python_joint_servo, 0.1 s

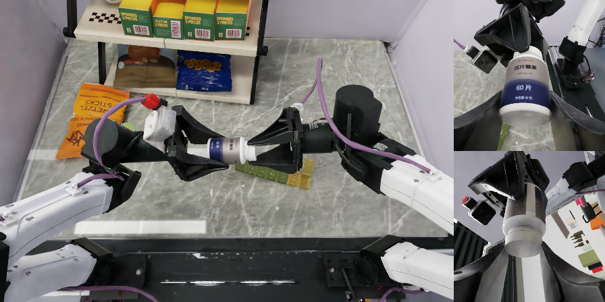R joints 26 69 39 10 -59 106, 189 -30 280, 5 98 -18, -53 -12 -84, 38. L joints -30 72 27 63 62 -17, 191 31 272, -3 -99 16, -100 3 1, 50. Camera -52 32 755, 45 -2 -89, -1 -100 2
right.servo_j([0.455, 1.202, 0.681, 0.172, -1.024, 1.851])
right.gripper.move(0.038)
left.servo_j([-0.516, 1.252, 0.464, 1.108, 1.080, -0.303])
left.gripper.move(0.050)

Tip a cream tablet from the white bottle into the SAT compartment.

right.servo_j([0.455, 1.206, 0.724, 0.137, -1.025, 1.521])
right.gripper.move(0.000)
left.servo_j([-0.515, 1.255, 0.461, 1.112, 1.081, -0.303])
left.gripper.move(0.008)
